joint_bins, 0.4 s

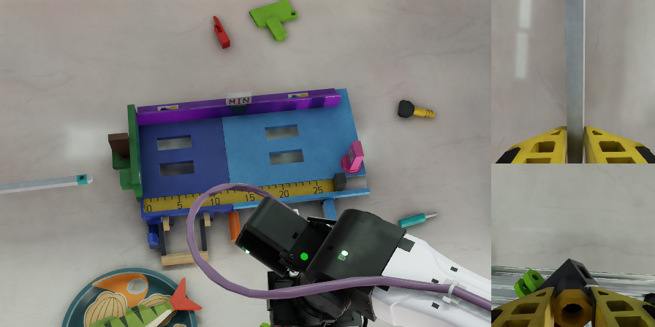R joints 55 83 62 -67 -5 54, 132 -95 108, -4 9 -99, 2 -100 -9, 22. L joints 26 98 72 -63 18 111, 299 398 92, 14 -26 -96, -99 -11 -12, 11. Camera 3 2 859, 40 -5 -91, -3 -100 4

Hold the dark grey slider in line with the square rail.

155 138 131 161 166 118 0 127 128 124 133 128 127 0
